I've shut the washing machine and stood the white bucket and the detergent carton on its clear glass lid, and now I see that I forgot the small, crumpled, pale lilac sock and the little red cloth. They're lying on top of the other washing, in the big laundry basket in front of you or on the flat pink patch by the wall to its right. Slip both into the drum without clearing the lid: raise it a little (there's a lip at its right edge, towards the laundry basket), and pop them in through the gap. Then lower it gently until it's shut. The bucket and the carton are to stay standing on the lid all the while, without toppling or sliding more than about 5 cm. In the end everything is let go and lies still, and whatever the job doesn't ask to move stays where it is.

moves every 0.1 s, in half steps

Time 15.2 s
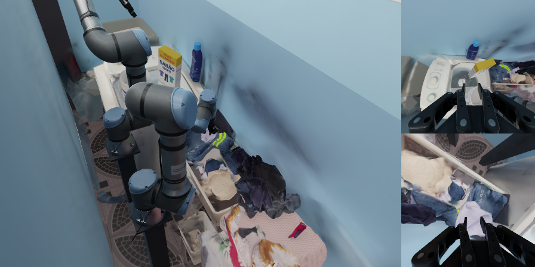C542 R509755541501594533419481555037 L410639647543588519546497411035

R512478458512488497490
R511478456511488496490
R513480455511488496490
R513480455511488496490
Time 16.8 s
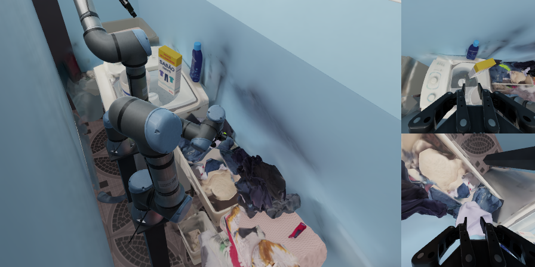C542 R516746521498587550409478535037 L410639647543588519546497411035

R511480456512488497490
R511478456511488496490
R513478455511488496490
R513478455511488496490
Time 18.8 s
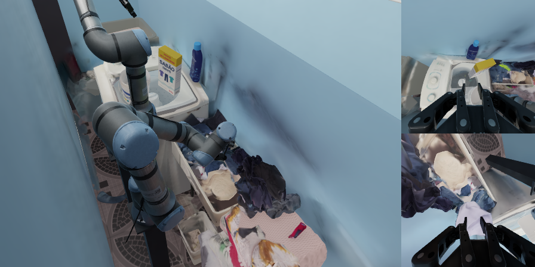C542 R520739503493578562404478517037 L410639647543588519546497411035

R502494492
R503494494502498499490
R503494494
R503494494503498498490
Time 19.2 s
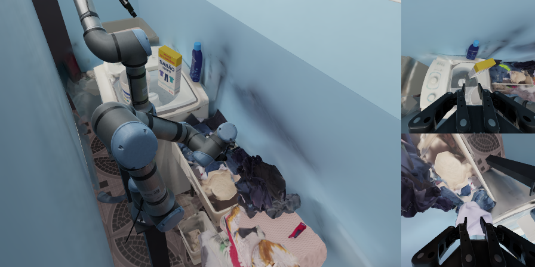C542 R521738502493578562404478516037 L410639647543588519546497411035

R503494494
R502494492
R502494492503498501490
R502494492
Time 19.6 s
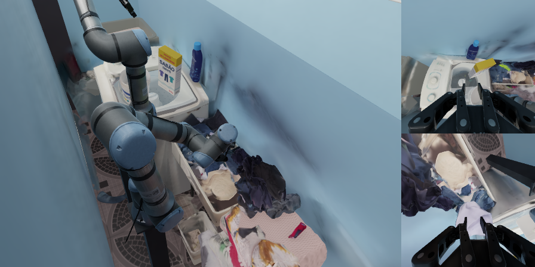C542 R521738501492577563404478515037 L410639647543588519546497411035

R500496493503498501490
R503494494
R503494494
R503496494502498499490
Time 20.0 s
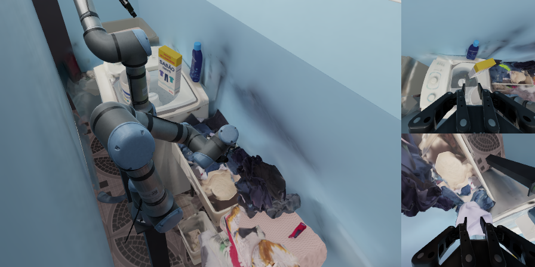C542 R521738500492577564404478514037 L410639647543588519546497411035

R502496496
R501496497
hold
hold
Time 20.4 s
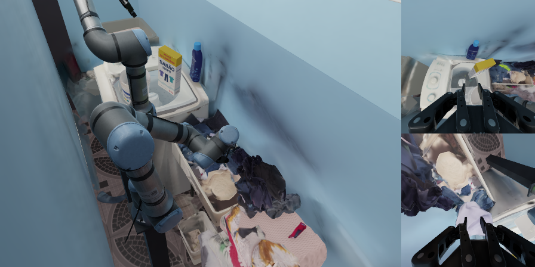C542 R521737500492576564403478514037 L410639647543588519546497411035

hold
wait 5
L505504497498502501500
L520518491496506505500
L542538480491512508500
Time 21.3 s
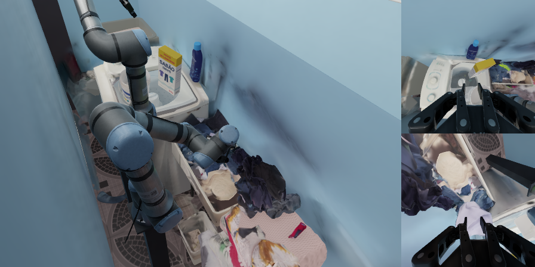C542 R521737500492576564403478513037 L411640646542589518545497411035

L570566466485520514500
L595590449480528521500
L618614429478538529500
L634634408476546537500
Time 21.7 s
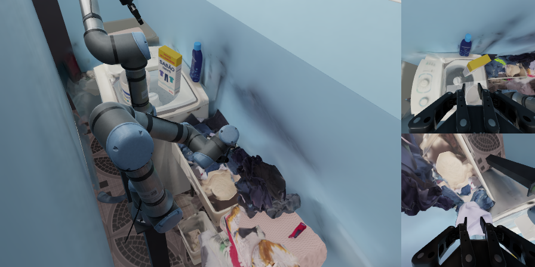C542 R521737500492576564403478514037 L421649641537593507536493407035

L645650387475552545500
L647662367479558552500
L611628393485546541500
L606632380490548546500
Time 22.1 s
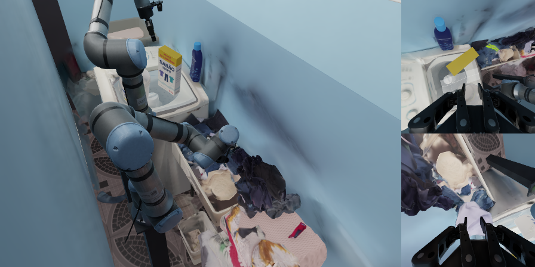C542 R521737500492576564403478514037 L438667627519598492517489402035

L599634368494552550500
L598646350498558557500
L592652337505564560500
L580652332513568562500
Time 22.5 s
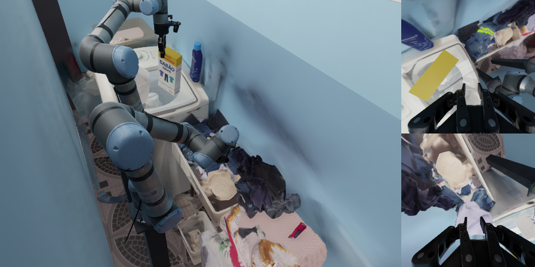C542 R521737500492576564403478514037 L450684610494599489496488401035

L567644333519568561500
L552632340526568557500
L539618352529566550500
L526604367532562544500
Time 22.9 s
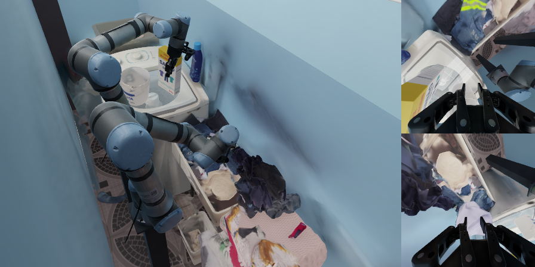C542 R521737500492576564403478514037 L457701591469595502471493405035

L518588385532556535500
L511572403531548528500
L507556424526540520500
L503538445520528514500
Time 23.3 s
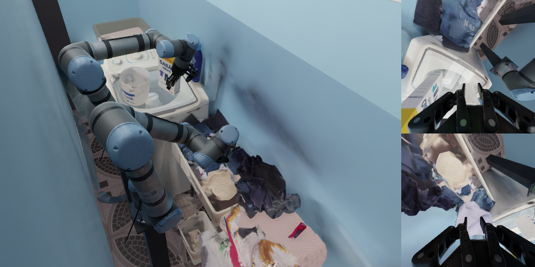C542 R521737500492576564403478514037 L459710579460589521452499412035

L501524467512518509500
L501514481507510505500
L499508491504506502500
L500504496
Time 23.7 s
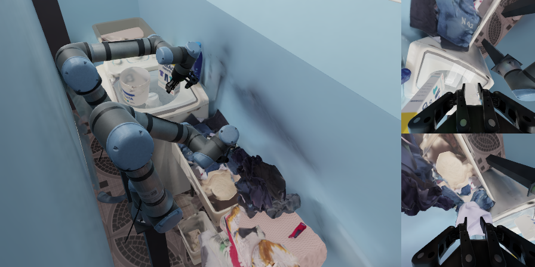C542 R521737500492576564403478514037 L459712576459587527447501415035

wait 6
L500502500
L500510504504496502500
L499522510509492504500
L497536515515486505500
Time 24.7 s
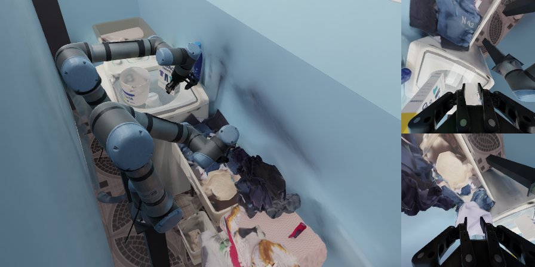C542 R521737500492576564403478513036 L459713576458586529447503415035

L496552521523480507500
L495566524530476508500
L493580527536472509500
L489590529543470510500
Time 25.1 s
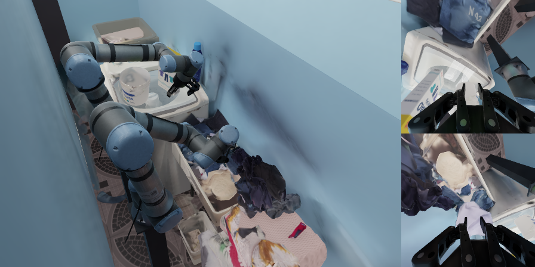C542 R521737500492576564403478513036 L458721579452581534455511411035

L486600531549468508500
L481606532557468506500
L478608529563468505500
L474610527568470502500
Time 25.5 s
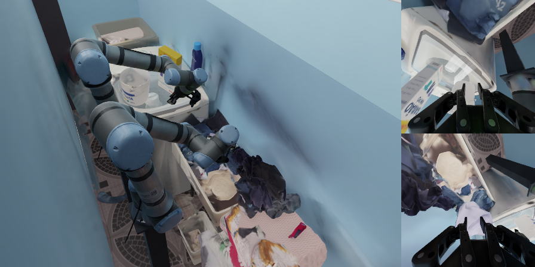C542 R521737500492576564403478513036 L456733582445571544467530410035

L470608524573474499500
L466604522576478495500
L463600517578482491500
L461592513578486487500
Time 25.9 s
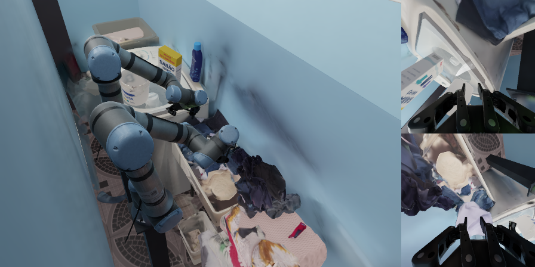C542 R521737500492576564403478513036 L453746585440555558476557421035

L458584508579492484500
L459576505578496480500
L459566501575502477500
L460556498570506473500
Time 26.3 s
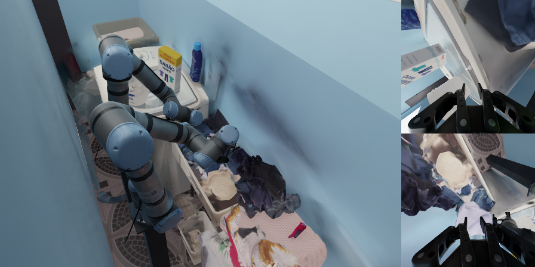C542 R521737500492576564403478513036 L448755586442539572483581443035

L461548497566510471500
L465538495562514471500
L468530493555516470500
L472524491548516472500
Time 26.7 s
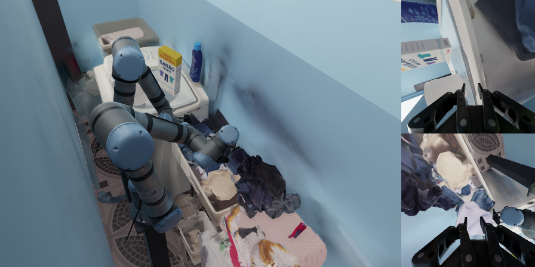C542 R521737500492576564403478513036 L443760586450525583492594467035

L476518491540516474500
L479514492534514478500
L484510493527512482500
L488506495518510487500
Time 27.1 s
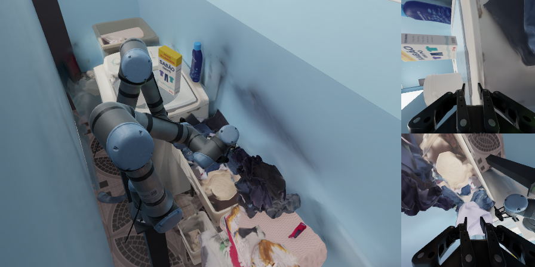C542 R521737500492576564403478513036 L441762585457516589499598482035

L494504497511506491500
L496502498507504496500
hold
hold
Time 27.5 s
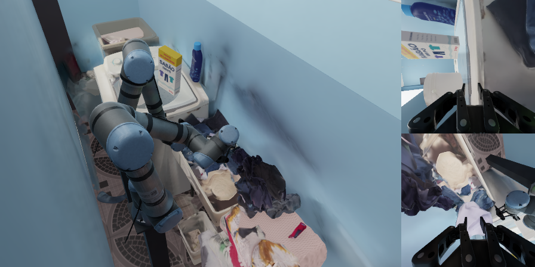C542 R521737500492576564403478513036 L440762584459514590502599485035

hold
hold
hold
hold
